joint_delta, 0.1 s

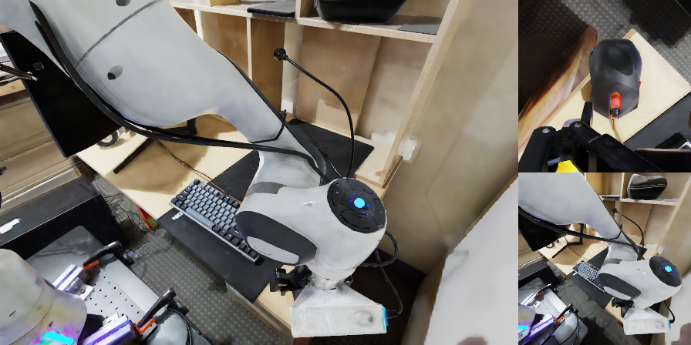R joints -26 23 -25 -126 30 141 -113, 356 -405 94, 11 13 -99, -61 79 3, 89. Camera 104 -475 643, 61 44 -65, 58 -81 -1

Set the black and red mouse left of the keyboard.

R479529522524532518454500
